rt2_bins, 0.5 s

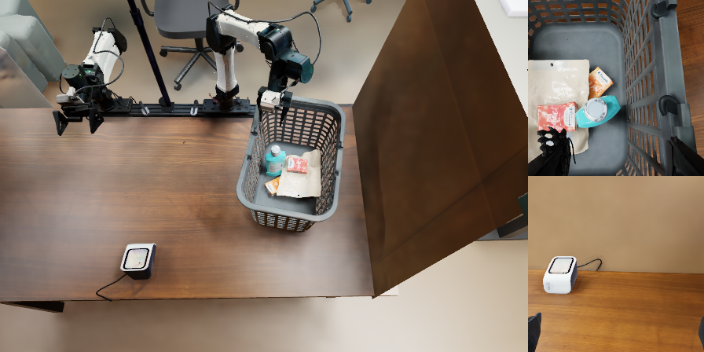R 246 -242 212, 100 9 1, 9 -100 -2, 104. L 271 430 316, 55 -15 -82, -23 -97 2, 62. Camera 919 392 1192, -45 1 -89, 0 100 1

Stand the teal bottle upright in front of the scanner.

0 128 128 128 128 128 128 1 130 137 120 130 130 126 108
